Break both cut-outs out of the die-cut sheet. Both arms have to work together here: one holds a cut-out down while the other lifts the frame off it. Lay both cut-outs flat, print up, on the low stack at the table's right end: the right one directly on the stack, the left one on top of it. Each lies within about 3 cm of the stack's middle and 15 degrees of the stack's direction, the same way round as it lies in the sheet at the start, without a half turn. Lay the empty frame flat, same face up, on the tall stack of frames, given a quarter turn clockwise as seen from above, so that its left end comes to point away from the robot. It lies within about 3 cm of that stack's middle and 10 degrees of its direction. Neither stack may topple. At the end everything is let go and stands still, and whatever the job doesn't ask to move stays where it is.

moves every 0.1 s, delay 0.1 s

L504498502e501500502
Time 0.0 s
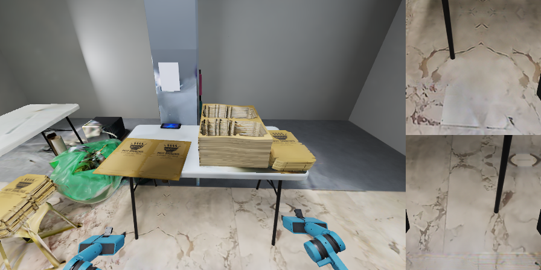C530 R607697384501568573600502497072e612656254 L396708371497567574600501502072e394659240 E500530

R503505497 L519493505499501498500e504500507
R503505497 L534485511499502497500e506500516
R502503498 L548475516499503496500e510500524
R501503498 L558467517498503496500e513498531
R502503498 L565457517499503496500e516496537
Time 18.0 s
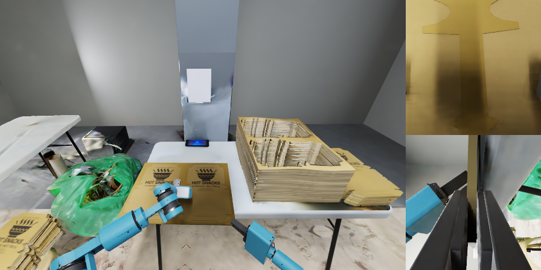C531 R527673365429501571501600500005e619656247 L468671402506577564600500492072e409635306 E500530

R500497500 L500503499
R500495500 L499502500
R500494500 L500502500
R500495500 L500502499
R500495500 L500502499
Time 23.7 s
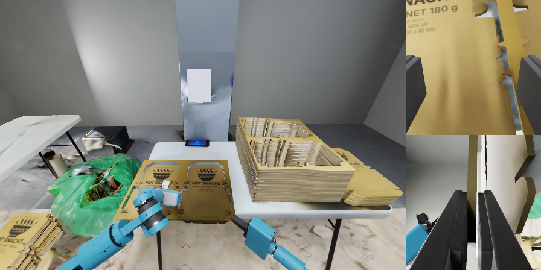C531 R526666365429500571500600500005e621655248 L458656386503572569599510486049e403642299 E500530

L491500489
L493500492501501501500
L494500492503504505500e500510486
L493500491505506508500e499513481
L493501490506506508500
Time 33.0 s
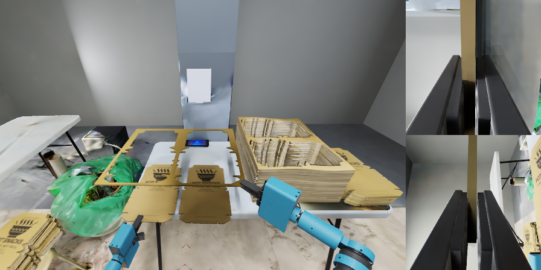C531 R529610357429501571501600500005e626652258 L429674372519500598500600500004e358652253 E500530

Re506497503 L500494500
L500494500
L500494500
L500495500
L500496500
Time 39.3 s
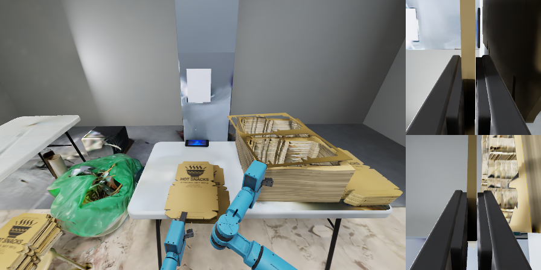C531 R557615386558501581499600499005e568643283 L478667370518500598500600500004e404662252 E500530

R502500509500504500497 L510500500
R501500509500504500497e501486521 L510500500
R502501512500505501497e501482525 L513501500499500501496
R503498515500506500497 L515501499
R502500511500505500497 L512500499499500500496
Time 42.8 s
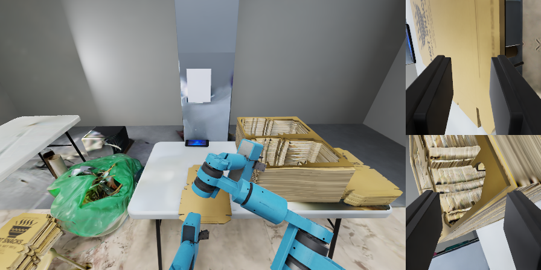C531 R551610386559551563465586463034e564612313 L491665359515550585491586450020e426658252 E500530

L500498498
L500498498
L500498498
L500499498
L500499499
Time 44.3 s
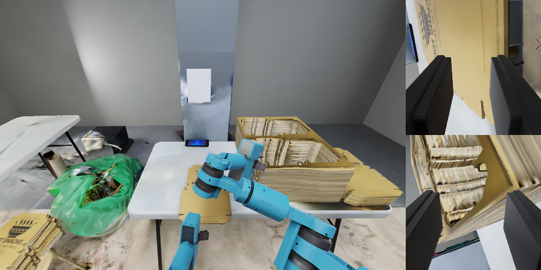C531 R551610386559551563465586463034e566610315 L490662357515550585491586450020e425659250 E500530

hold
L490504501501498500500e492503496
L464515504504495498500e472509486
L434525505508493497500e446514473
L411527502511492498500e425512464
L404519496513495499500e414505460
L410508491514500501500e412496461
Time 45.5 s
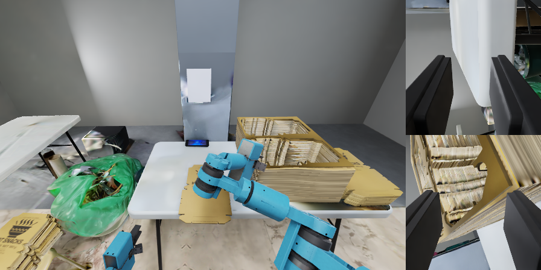C531 R551610386559551563465586463034e566610315 L432668355514521597496598479020e370658227 E500530

hold
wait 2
R499501501502499500500e501502499
R497503503506499498500e504507497
R495507505510498495500e505511495
R490511506514495493500e509517492
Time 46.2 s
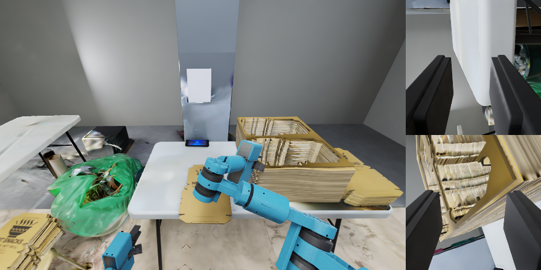C531 R550610387559545567468589469034e567612314 L432668355514521597496598480020e370657226 E500530

R483516505516492491500e511521489
R475522502517489490500e512524486
R466530496517484490500e513528483
R457540487516480491500e515530480
R450550476513476492500e515530478
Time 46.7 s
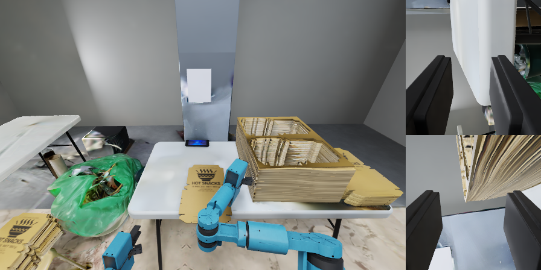C531 R536621388547512587486599494034e573623307 L432668355514521597496598480020e370657226 E500530

R447557467509474493500e515528477
R446565456506473493500e514527476
R452566449502474494500e513524477
R457565445499475496500e513522477
R466558447497479497500e511518480
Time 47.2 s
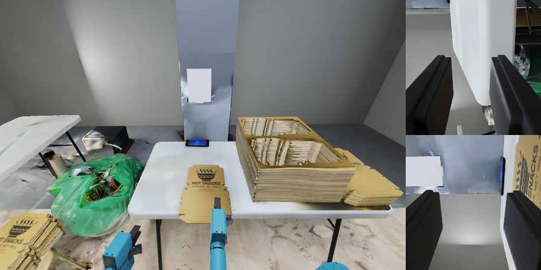C531 R508652367501496600497600504035e580637296 L432668355514521597496598480020e370657226 E500530

R478543457497484498500e508513485
R487527472498490499500e506508491
R495511489499496499500e502503496
R498503497
R499501498
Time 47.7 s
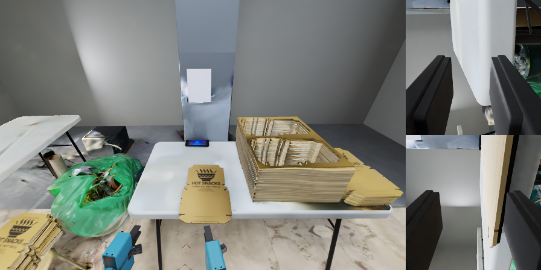C531 R500668352481500598500600500035e583642290 L432668355514521597496598480020e370657226 E500530

R499501498
R499501498
R499501498
hold
R499504504500502500500
R499508509500504500500
R499509510500505501500
R499509509500504501500
R498509509500504500500
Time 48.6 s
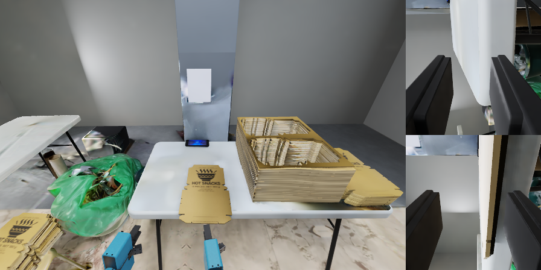C531 R499671356486499599499600500035e579642289 L432668355514521597496598480020e370657226 E500530

R499506506
R498504506500502500500
R499504509
R498502511
R498501513
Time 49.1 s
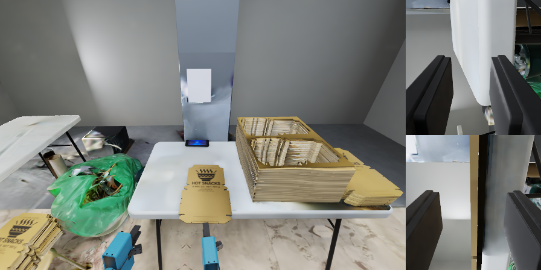C531 R499674360490500600500600500035e574642287 L432668355514521597496598480020e370657226 E500530

R498500514
R499500512
R499500511
R499500510
R499500505
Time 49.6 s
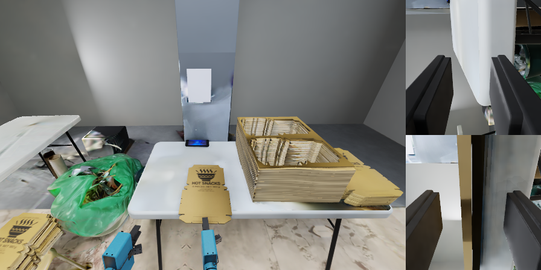C531 R498674367490500600500600500035e573641289 L432668355514521597496598480020e370657226 E500530

R500500501500501500487
R500500501500501500487
R499500500500500501482
R500500500500500501486
R500500500500500500493
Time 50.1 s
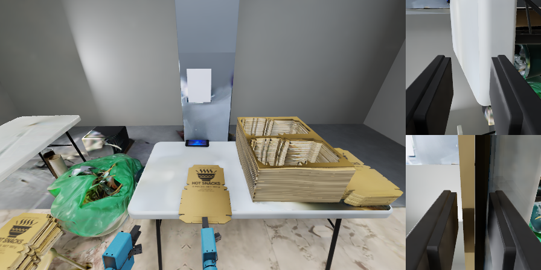C531 R498674368491500600499600500014e572640289 L432668355514521597496598480020e370657226 E500530

hold
hold
hold
hold
R500498500500500500491
R500496500500500500491
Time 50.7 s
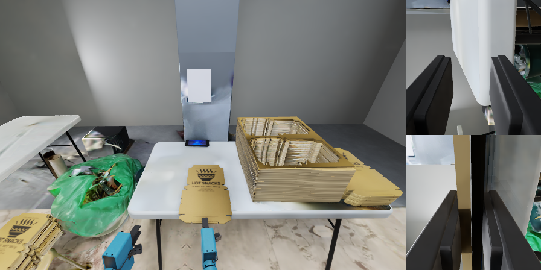C531 R498674368491500600500600500010e572640289 L432668355514521597496598480020e370657226 E500530

R500492500500500500492
R500487500500500500492
R500486501500500500492
R500485501
R501485500
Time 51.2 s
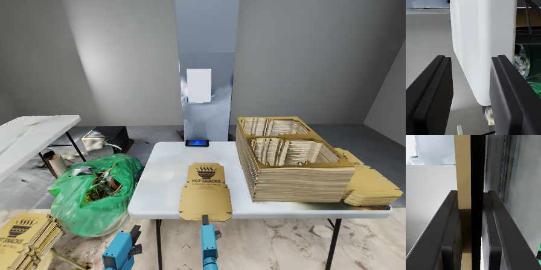C531 R498669368491500600499600500009e574639291 L432668355514521597496598480020e370657226 E500530

R500491500
R500497501
hold
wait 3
R501498503e502499502
R505492510498499499492e510496509
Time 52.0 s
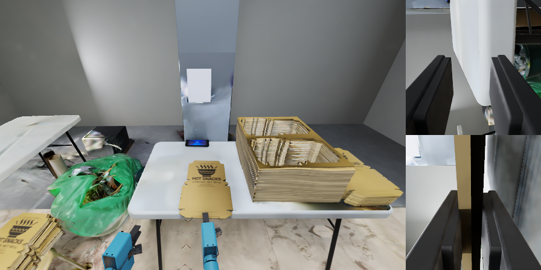C531 R498666368491500600499600500009e576638294 L432668355514521597496598480020e370657226 E500530

R509482519496498499492e521490518
R514470528495497500492e530485524
R516454532496496500492e537480528
R517437532498494501492e542474529
R517424527500492502492e545471528
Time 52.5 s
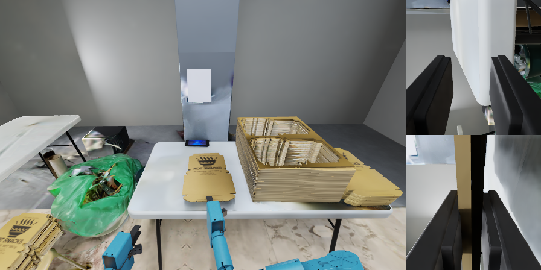C531 R503650380485508599501600492009e589631303 L432668355514521597496598480020e370657226 E500530

R517409520503490502492e546467525
R517402511506489502492e545467521
R517403502508490502492e540468516
R515413495509491502492e533472511
R512432492508493502492e525479507
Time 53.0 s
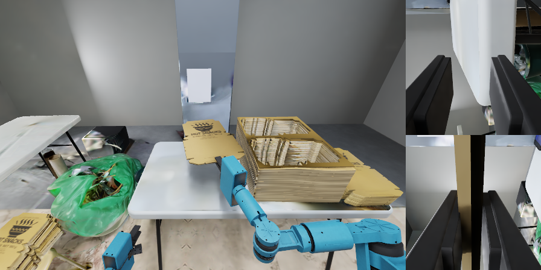C531 R511603385466499594499600501009e611615314 L432668355514521597496598480020e370657226 E500530

R508459493505496501492e515487504
R504484497e506495501
R501497500
hold
hold
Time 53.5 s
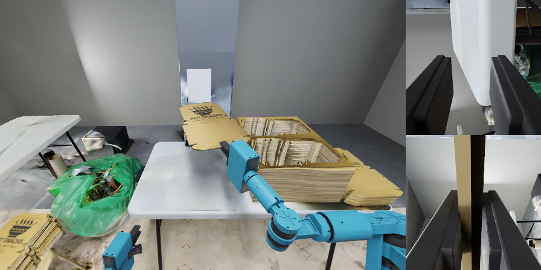C531 R514588383462493592498600507009e618610316 L432668355514521597496598480020e370657226 E500530

hold
R505500504e503501499
R517500516500502501492e512501496
R536501532500505501492e523501492
R557502546500508501492e534502486
R577502554500509501492e543501481
R598502559500510501492e551499474
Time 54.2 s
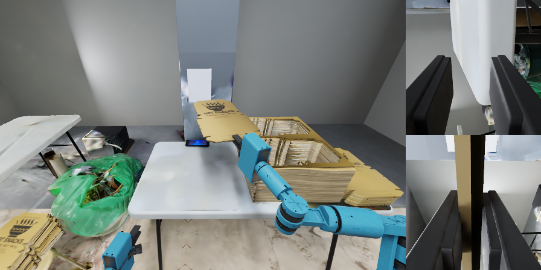C531 R531588397468492594497600507009e629610311 L432668355514521597496598480020e370657226 E500530

R618500558500512500492e555497469
R636499552500513500492e556495463
R649495541500513500492e556492458
R659491527499514499492e553488454
R661486511499513499492e549485452
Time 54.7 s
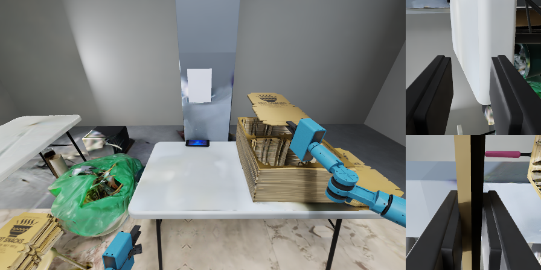C531 R599587424488493599498600507009e656608292 L432668355514521597496598480020e370657226 E500530

R658481496500512499492e544483450
R648478482500511499492e538481452
R633475472500510499492e532480454
R614474467500509499492e525481460
R590476467500507499492e519484467
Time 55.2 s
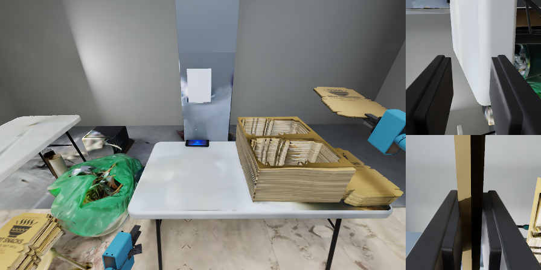C531 R674577417507493600501600507009e676599268 L432668355514521597496598480020e370657226 E500530

R565481472500505500492e513488475
R538489482500504500492e507493485
R514496493e502498495
R502499499
hold
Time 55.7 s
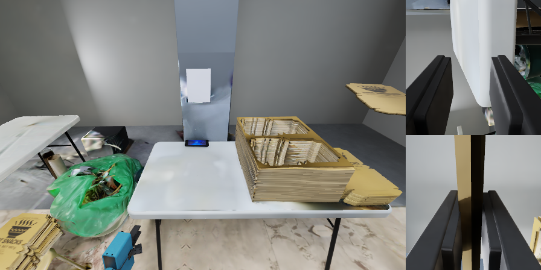C531 R697570407514494599503600506009e682594258 L432668355514521597496598480020e370657226 E500530

hold
hold
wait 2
R500506501500499500492e498505501
R499520504498496499492e495512503
R497539505495494499492e492519504
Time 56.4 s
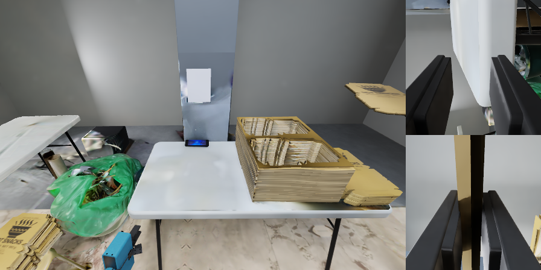C531 R697572408511494599503600506009e681596259 L432668355514521597496598480020e370657226 E500530

R496558504494492499492e489526503
R498573499494491499492e485535501
R497584491495490502492e481540497
R498592481496491502492e479543493
R499594472497493503492e477543488
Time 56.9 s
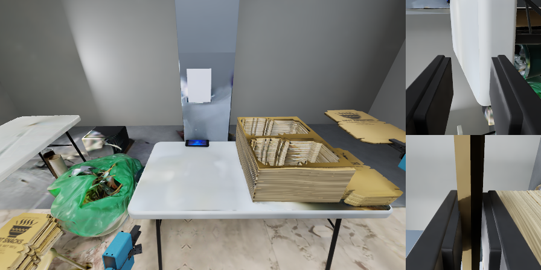C531 R695607406495503600505600497009e674612259 L432668355514521597496598480020e370657226 E500530

R498587466499494503492e477539485
R498578465500496503492e479532485
R499559468500498503492e483525486
R500536479e490515490
R500514492e496506495
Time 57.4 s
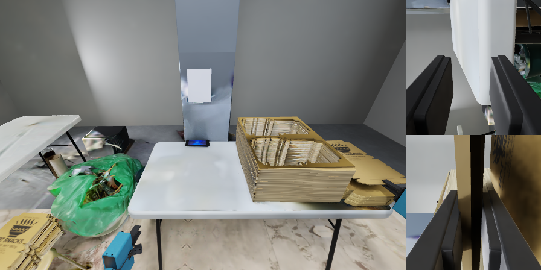C531 R694646390487504599501600496009e664629253 L432668355514521597496598480020e370657226 E500530

R500502499
hold
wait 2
R498506500501500501492
R497512500
R496514500
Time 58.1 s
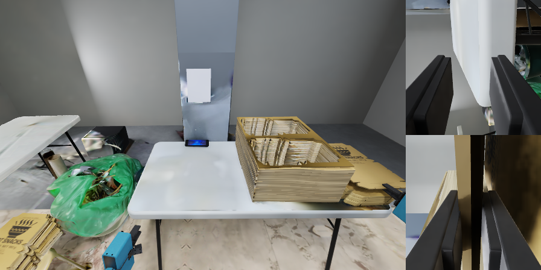C531 R694649389487504599501600496009e662631252 L432668355514521597496598480020e370657226 E500530

R497510500
R499504500500500500514
R500501500500500500507
hold
hold
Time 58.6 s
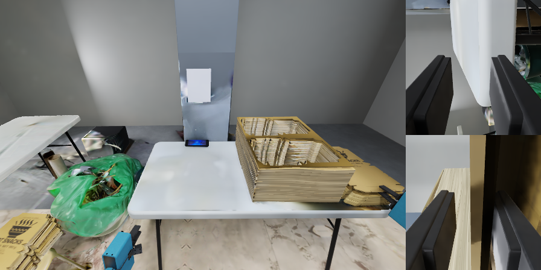C531 R693652389487503599500600497018e660632254 L432668355514521597496598480020e370657226 E500530

hold
hold
hold
R500500500497500500508
R500501500495500499508
R500501500489500498500
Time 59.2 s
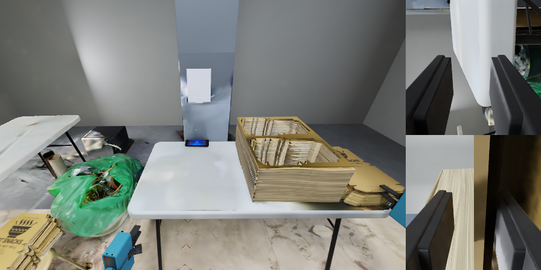C531 R693652389487506599500600494023e662630253 L432668355514521597496598480020e370657226 E500530

R500501500483500498500
R500500498482499496500
R501501498482499496500
R501500499481500496500
R502498499482500495500
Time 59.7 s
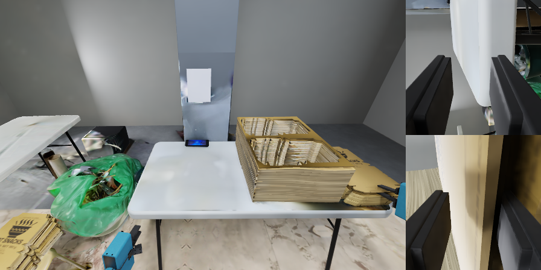C531 R692653389487536592503593464025e674615248 L432668355514521597496598480020e370657226 E500530

R504498493490500496500
R505497489497500498500
R502500487
R502500489
R502499490
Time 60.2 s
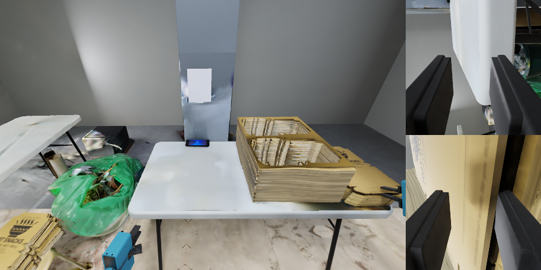C531 R693652385488549587506587452025e681601247 L432668355514521597496598480020e370657226 E500530

R502498491
R502499492
R501497492499500500510
R501494492499500500510
R502491492500500500512
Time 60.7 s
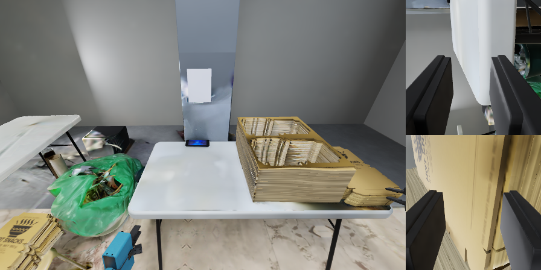C531 R694651380488549586506587451033e683599243 L432668355514521597496598480020e370657226 E500530

R502491492500500500508
R501490492500500500511
R501490492500500500508
R501495495
hold
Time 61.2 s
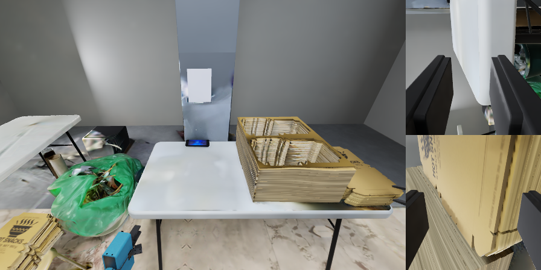C531 R695646376488549586507587451050e684594239 L432668355514521597496598480020e370657226 E500530

hold
hold
hold
hold
hold
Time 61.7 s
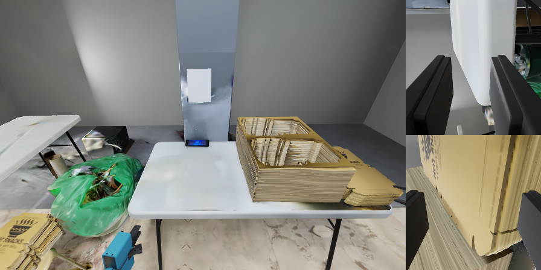C531 R695645376488549586506587451050e685594238 L432668355514521597496598480020e370657226 E500530

hold
hold
hold
hold
hold
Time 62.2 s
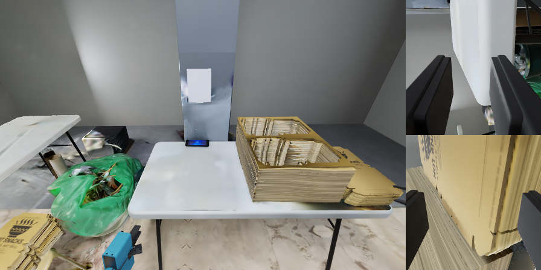C531 R695645376488549586506587451050e685594238 L432668355514521597496598480020e370657226 E500530

hold
hold
hold
hold
hold
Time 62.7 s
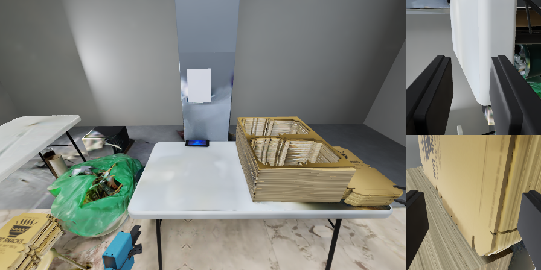C531 R695645376488549586506587451050e685594238 L432668355514521597496598480020e370657226 E500530

done
